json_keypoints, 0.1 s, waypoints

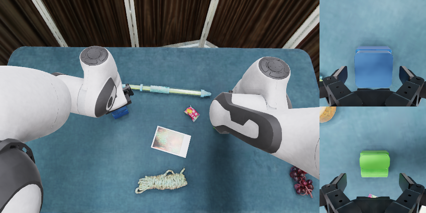R 439 -249 102, 0 0 -100, -98 20 0, 85. L 472 177 60, -1 1 -100, -50 87 1, 85. Camera 168 -1 854, 36 1 -93, 5 -100 1
{"right": {"points": [439.2, -248.4, 221.6, 490.6, -259.2, 101.6, 387.8, -238.0, 101.5]}, "left": {"points": [472.9, 176.1, 179.9, 445.6, 222.2, 60.5, 497.9, 131.3, 59.5]}}

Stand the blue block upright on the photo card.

{"right": {"points": [438.5, -248.3, 221.0, 489.7, -258.7, 100.9, 386.8, -237.7, 101.1]}, "left": {"points": [473.9, 175.7, 158.7, 446.8, 220.8, 38.7, 499.7, 130.1, 38.7]}}
